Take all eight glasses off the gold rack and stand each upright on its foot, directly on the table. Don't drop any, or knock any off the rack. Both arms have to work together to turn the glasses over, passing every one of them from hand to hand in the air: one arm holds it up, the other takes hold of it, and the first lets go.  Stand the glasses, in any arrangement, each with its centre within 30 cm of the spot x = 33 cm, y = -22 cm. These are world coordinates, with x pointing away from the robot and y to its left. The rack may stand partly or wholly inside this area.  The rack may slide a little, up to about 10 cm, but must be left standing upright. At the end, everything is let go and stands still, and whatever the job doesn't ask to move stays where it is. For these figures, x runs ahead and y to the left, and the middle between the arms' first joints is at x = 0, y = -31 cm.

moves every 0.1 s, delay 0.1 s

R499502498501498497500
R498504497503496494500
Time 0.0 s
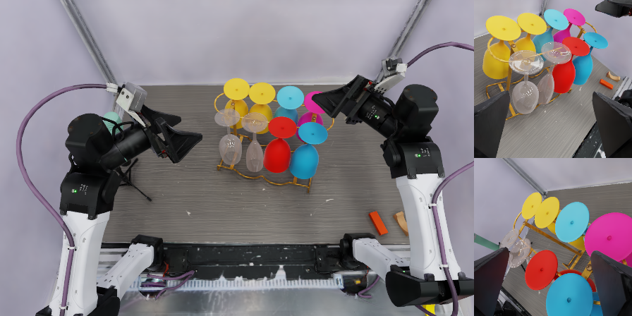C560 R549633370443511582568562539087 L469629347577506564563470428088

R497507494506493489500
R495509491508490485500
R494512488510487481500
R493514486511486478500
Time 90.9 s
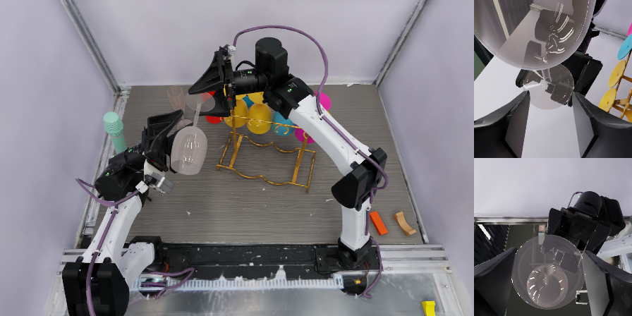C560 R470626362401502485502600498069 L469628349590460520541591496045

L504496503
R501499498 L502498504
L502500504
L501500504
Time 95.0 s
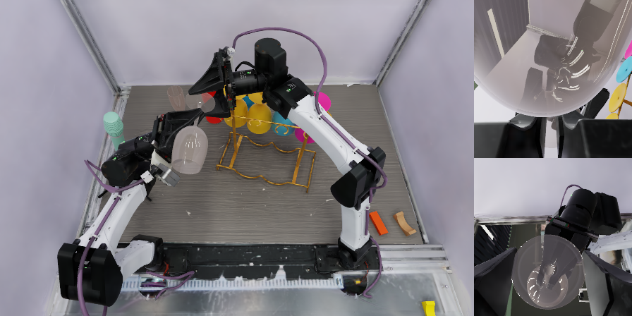C560 R470626362401502484502600496069 L477624350592461509540591491008

R500499500500500500519
R500499500500500500519
R500499500500500500518
hold
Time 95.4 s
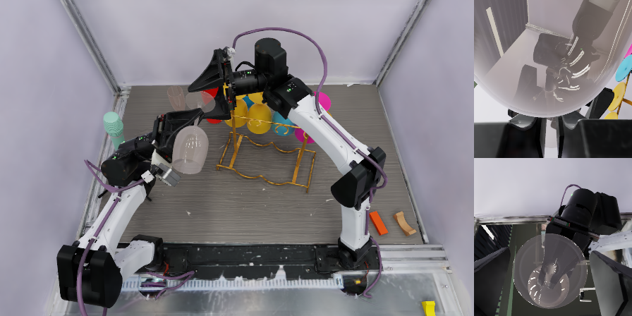C560 R470626361401502484502600496086 L477624350592461510539592491008

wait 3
R501501506500501500500 L499500498
R504501512500502500500 L499500495
R511501518500505500500 L496502493495499498494
R518502522499507499500 L493504492490498497494
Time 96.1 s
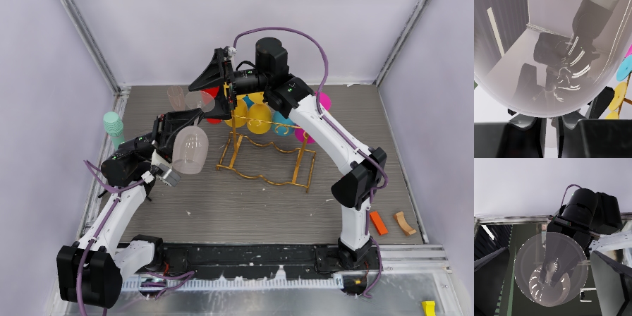C560 R471625363401502485502600496086 L476623349591461510540591493008

R523505524505509499500 L490514497481496495494
R527506521511510499500 L488524505474494494494
R529507516519511498500 L487536517468492494494
R531509514524511497500 L486545525465491494494
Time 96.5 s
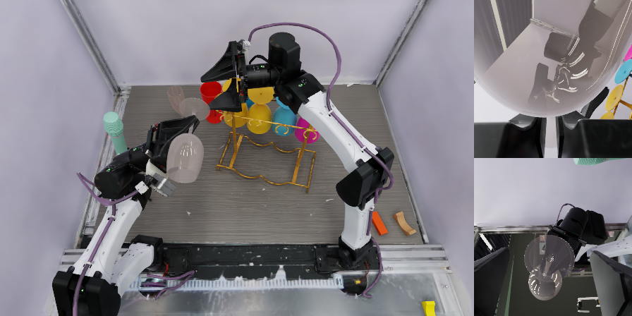C560 R479626370400503495503600501086 L473624344589457518546588485008

R530512513527510495500 L486552531465491495494
R530515513527510494500 L486557535466490495494
R522517512521507494500 L488549531472492496494
R520520511518506493500 L489547528475492496494
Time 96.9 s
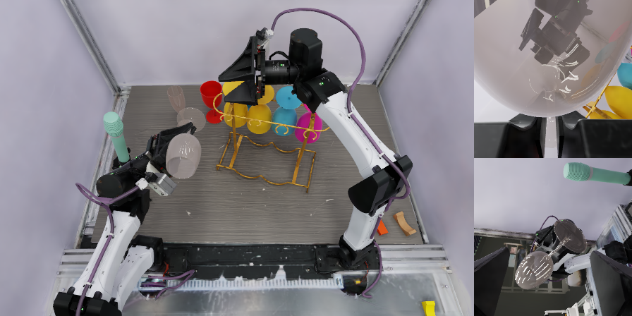C560 R489626372400506507507597525086 L470636350584461537552578466008

R520520511518506492500 L489545526478492496494
R521520511517506492500 L489546525479493496494
R523518510518506492500 L490549525479493497494
R524516509518506493500 L490548526480493497494
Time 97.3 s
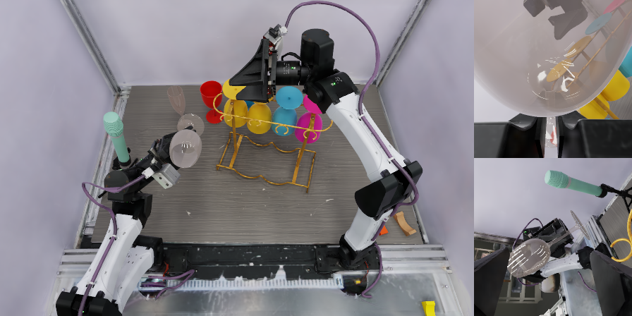C560 R496629375401510514515591539086 L467647356579466551558569457008

R524516508518505492500 L491550527480493497494
R517515507514504494500 L493540521485495497494
R517514508514504494500 L493540521485495497494
R518516508514504493500 L494538520486495496494
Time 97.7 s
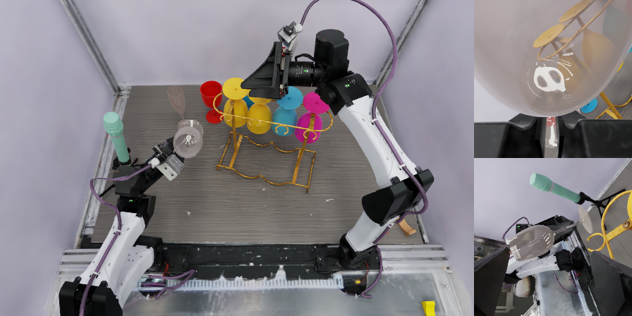C560 R502630375403512520521583551086 L465660364575474561562560450008

R522517509515505492500 L494541523485495496494
R519514509513504494500 L495533518489496496494
R519513507513504493500 L497530517490497496494
R520513507514504493500 L497527517492496495494
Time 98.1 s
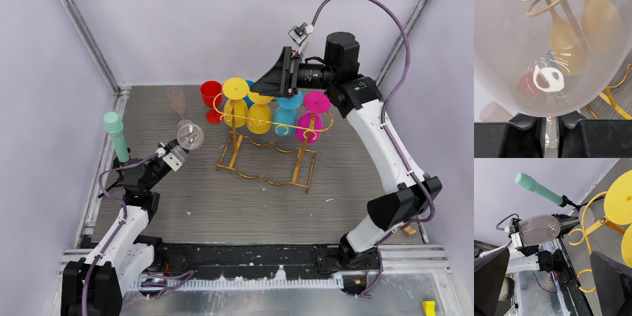C560 R508632376405514527528575560086 L464674372569485571567549444008

R523514508515504492500 L498528519491496494494
R519514507512504493500 L499521515494497495494
R519513507512504493500 L500521516493497494494
R519513507513504493500 L502519516494498493494
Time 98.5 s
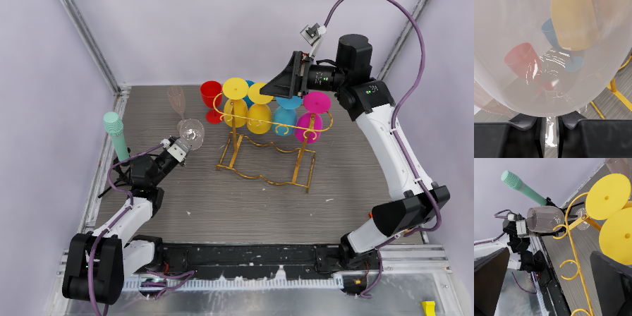C560 R515632377407515533534565568086 L461685378563494578573539444008

R523514508514505492500 L504523521493497492494
R519513508512504493500 L504517516495499493494
R519512508512504492500 L505511518497498492494
R520513508513504492500 L506505521499498491494
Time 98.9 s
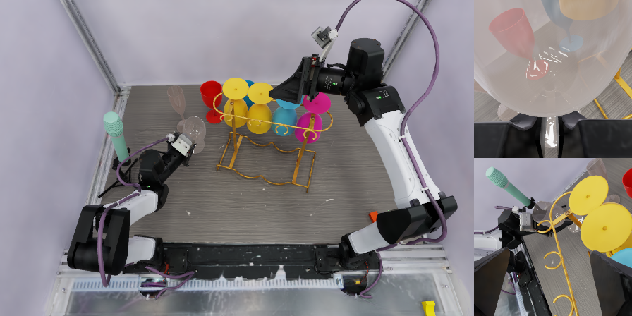C560 R521633377409516539541553574086 L460698384557504582578528444008

R523515510513504491500 L508509528498497490494
R519515510510504492500 L508502524500499491494
R518513510511503491500 L508497526501498491494
R519516509512504491500 L509495528502498490494
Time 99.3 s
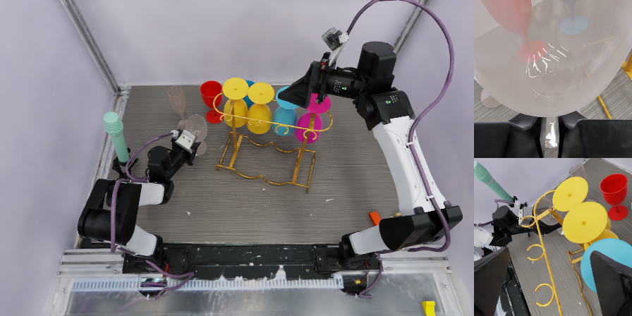C560 R527634378412516545547541578086 L460709390552512585583518447008

R523519510512505489500 L510501533500497489494
R519517509510504491500 L510501526501499491494
R518514510511503490500 L510504525501499491494
R518517511510503489500 L511502526502499491494
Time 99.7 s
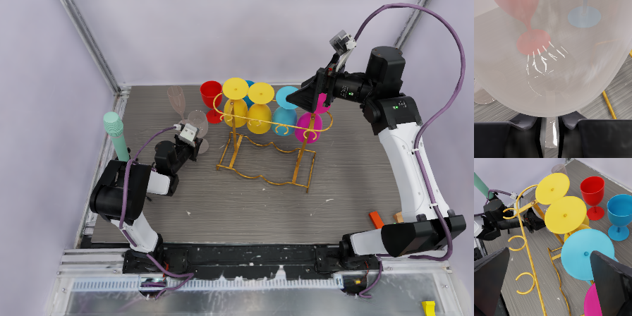C560 R533636379416518551554528580086 L460717397546518587587509452008

R520519511510504489500 L512504530502499491494
R518519511508504490500 L512503526502500492494
R518519510509504489500 L511500519502501492494
R518519510509504488500 L511496515504502493494
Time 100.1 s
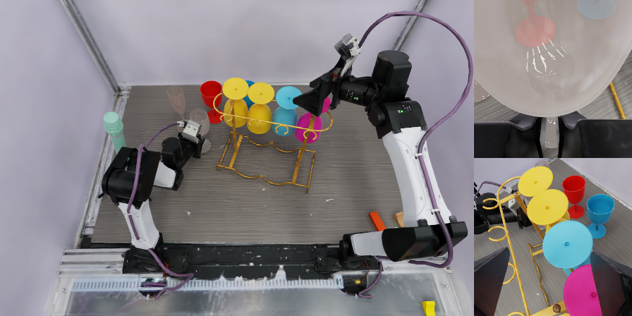C560 R539638380419519556559515579086 L461726404542522588590503456008

R518520510509504487500 L511494512505502493494
R516519510507504489500 L511493510505503494494
R514518510506503490500 L511490509506503494494
R512518510504503491500 L511491506506504495494
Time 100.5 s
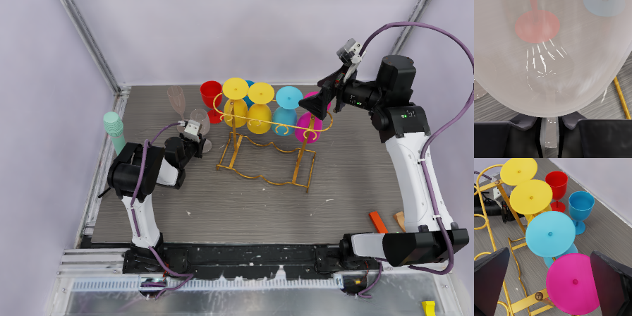C560 R543640381424522561563502578086 L461728406541523589591501458008

R511518509503502491500 L510492505505504496494
R510518509503502492500 L510494503505505496494
R510518508502502492500 L510495503504505496494
R509518508502502493500 L510496503504505496494
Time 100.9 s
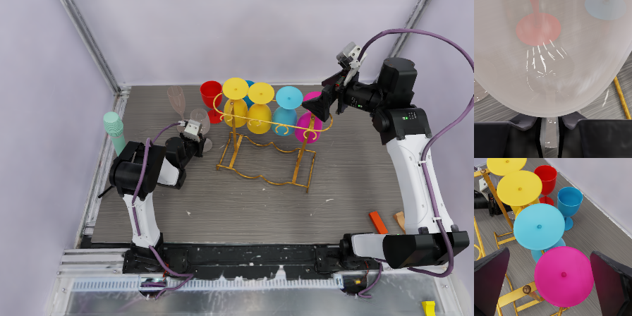C560 R546642382426524563564494577086 L461729407540521589591501459008

R507514507501502495500 L510496502503505496494
R505513507499501497500 L509495501503505497494
R503511507 L509495501503505497494
R502511506 L509495501502505497494
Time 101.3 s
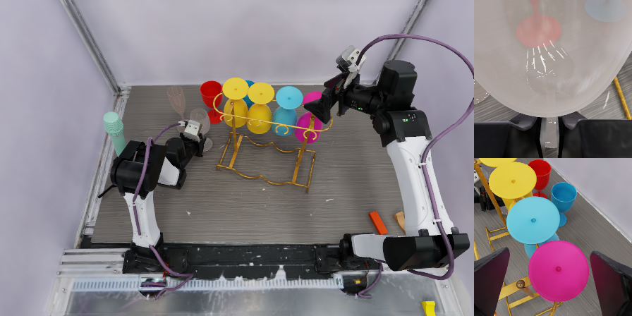C560 R547643382428525565565490576086 L462729407540520589591501459008

R502511506 L509496501502505497494
R502511506 L508496501502505497494
R502511506 L508496500502504498494
R501510505 L506495499502504498494
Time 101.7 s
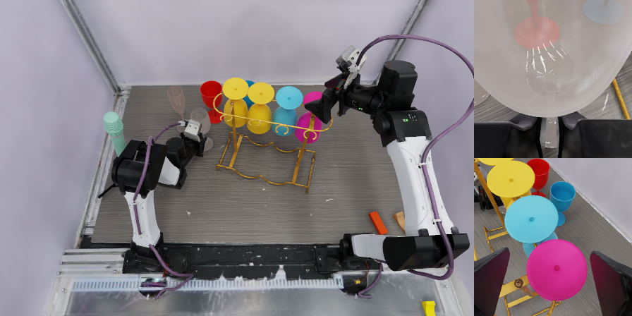C560 R548644382428525565565490575086 L463729408542518589590500457008

R500508505 L504496499502502499494
R499505504 L503496500
R499503503 L501496501
L500496501
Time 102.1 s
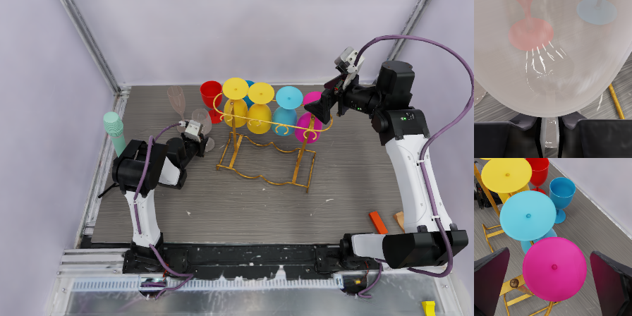C560 R548646384429527565565491576086 L464729407544518588589499455008

L500496501
L499496501
R499498499 L499497501
R499498499 L499498500
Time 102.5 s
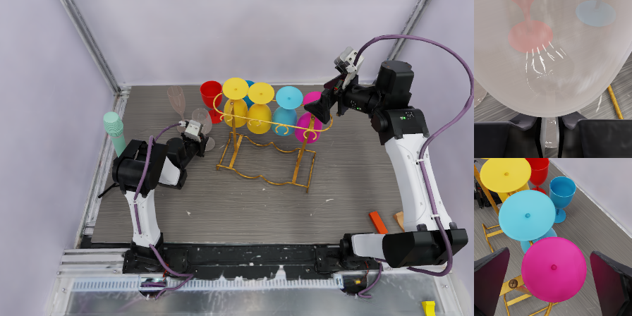C560 R548646384429527564565491576086 L464728407544517588589499455008

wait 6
R501504502499500500500
R502509505498501500500
R503513507497501500500
R503515508496501500500
R503511508497501500500
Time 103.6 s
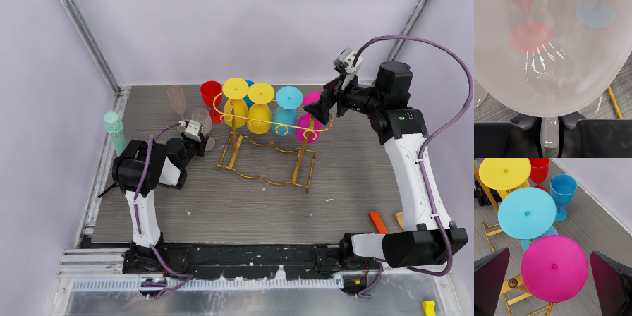C560 R548649384429529564565493576086 L464728407544517588589499455008

R503510507497501500500
R503510505
R503512504497501500500
R502512504497501500500
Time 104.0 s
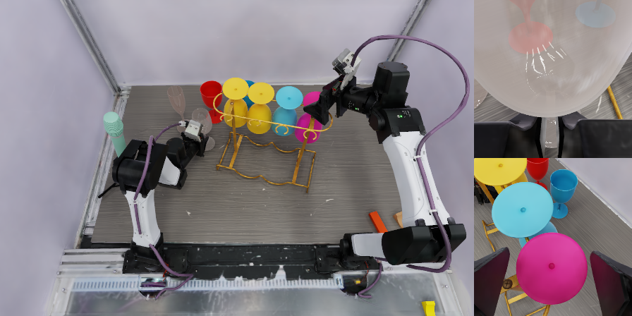C560 R548651385429531563565495576086 L464728407544517588589499455008

R502508502
R502505501
R502504501
R502502501
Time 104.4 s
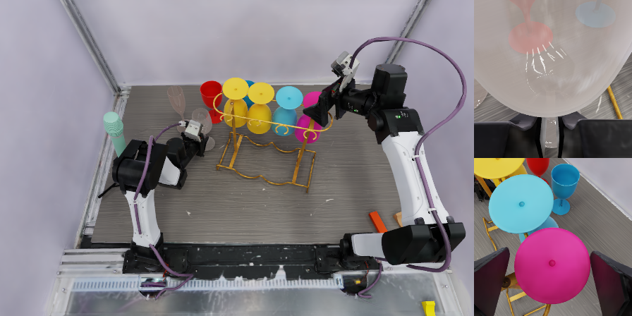C560 R548653385429532563565496576086 L464728407544517588589499455008

R502501502
R502501502
R502501501
R502500501
R501500501
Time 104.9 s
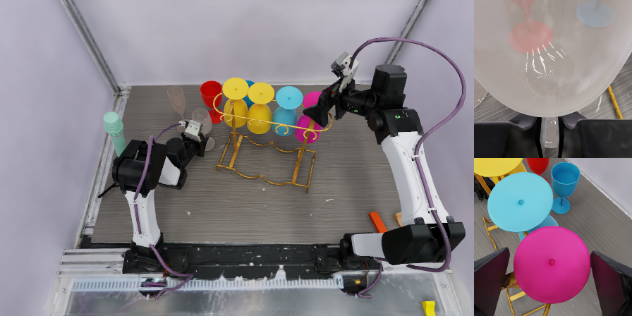C560 R549654385429532563566497575086 L464728407544517588589499455008

R501498501
R500498501
R500498501
hold
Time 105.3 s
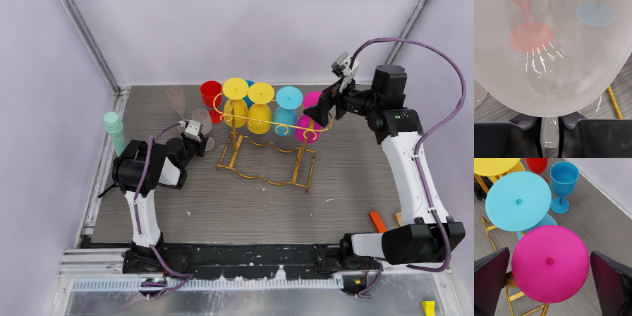C560 R549654385429532563566496575086 L464728407544517588589499455008

hold
hold
R500499500500500500460
R500499500500500500460
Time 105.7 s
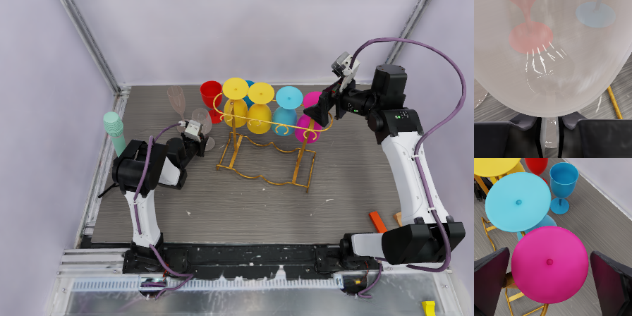C560 R549654385429532563566496575075 L464728407544517588589499455008

R500499500500500500460
R500499500500500500460
R500499500500500500460
hold
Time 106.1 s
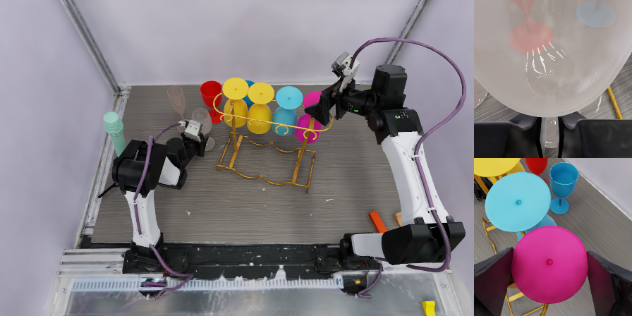C560 R549654385429532563566496575075 L464728407544517588589499455008

hold
R495487501503498500490
R491475501507497500490
R495474506506498500490
R500481509504500500490
R501492509
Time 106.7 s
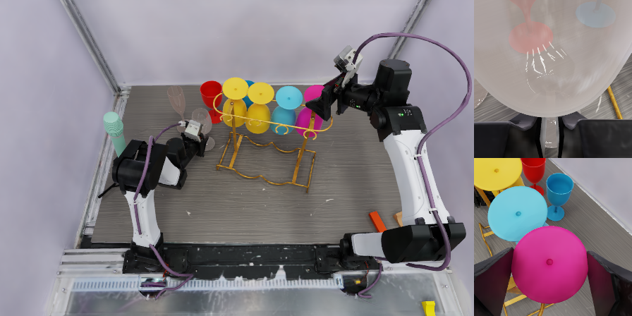C560 R549646387429527565566491575075 L464728407544517588589499455008

R501500509
R500499508499500500490
R501497507
R501498507
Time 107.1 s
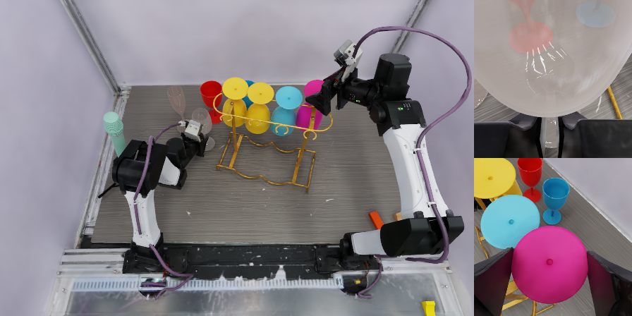C560 R549646390429528565566492575075 L464728407544517588589499455008

R502501507
R501503508499500500490
R501502506
R500499504
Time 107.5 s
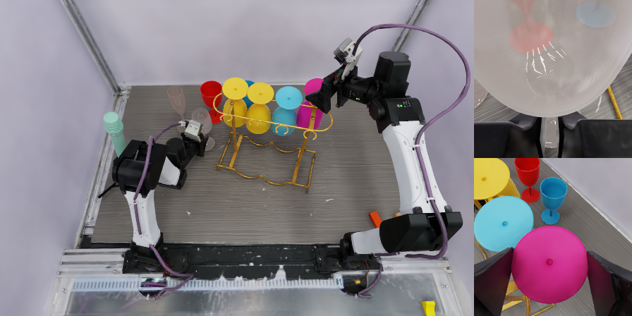C560 R549648392430529565566493575075 L464728407544517588589499455008

R500497502
R500496502
R500496501
R500496501
R500497501
